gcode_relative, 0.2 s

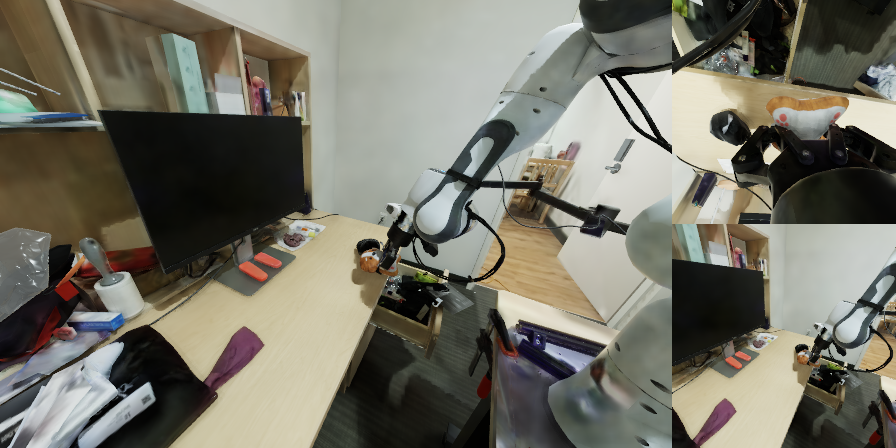R 465 -195 77, 31 8 -95, -29 96 -1, 60. Camera 268 378 520, 49 -74 -45, -82 -57 4

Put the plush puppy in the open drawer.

G91 G1 X-7.8 Y-19.0 Z-0.6 A-0.8 B1.3 C-1.0 S19.4
